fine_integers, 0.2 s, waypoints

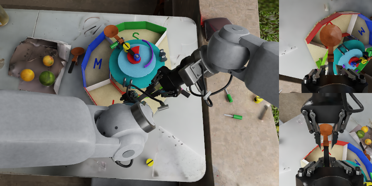R 390 -39 212, -8 60 -80, 71 59 38, 14. L 368 -18 218, 52 -9 -85, 71 60 38, 27. Camera 122 -27 896, 37 1 -93, 4 -100 0
39007,-3946,21200,-10168,-25202,-7935,1387,36828,-1770,21760,11876,23121,2305,2703

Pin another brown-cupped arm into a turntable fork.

39007,-3955,21175,-10149,-25208,-7930,0,37112,-1739,21143,11874,23158,2317,2622
